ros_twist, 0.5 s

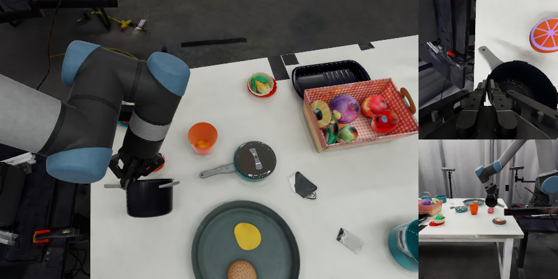R 382 -12 120, -44 -39 -81, 81 21 -54, 6. Camera 553 -218 708, 3 45 -89, 100 -7 0

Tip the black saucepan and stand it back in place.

twist: {linear: {x: 0.000, y: -0.058, z: 0.007}, angular: {x: 0.57, y: 0.01, z: 0.00}}
gripper: {position: 0.000}
